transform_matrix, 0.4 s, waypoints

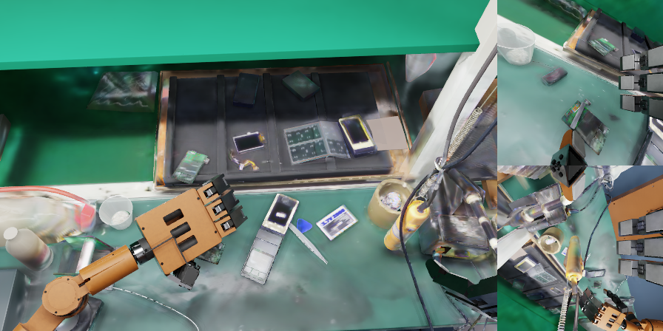R 307 -427 246, 65 4 -76, 5 -100 0, 84, tips -132 -41 141, -189 -137 129, -165 -167 127, -139 -192 114. L 442 112 56, 24 36 -90, 96 -23 17, 90, tips -131 49 137, -182 149 122, -158 179 122, -130 203 111. Camera 66 14 938, 54 -3 -84, -6 -100 0
right matrix: 0.759 0.053 0.649 0.307 0.038 -0.999 0.037 -0.427 0.650 -0.004 -0.760 0.246; gripper: 0.084; thumb: -0.132 -0.041 0.141; index: -0.189 -0.137 0.129; middle: -0.165 -0.167 0.127; ring: -0.139 -0.192 0.114
left matrix: 0.147 0.959 0.241 0.442 0.906 -0.229 0.356 0.112 0.397 0.166 -0.903 0.056; gripper: 0.090; thumb: -0.131 0.049 0.137; index: -0.182 0.149 0.122; middle: -0.158 0.179 0.122; ring: -0.130 0.203 0.111

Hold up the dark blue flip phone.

right matrix: 0.466 0.100 0.879 0.300 0.016 -0.994 0.105 -0.344 0.885 -0.035 -0.465 0.288
left matrix: 0.352 0.719 0.599 0.442 0.756 -0.596 0.271 0.074 0.552 0.357 -0.753 0.091; gripper: 0.089; thumb: -0.131 0.050 0.137; index: -0.181 0.149 0.122
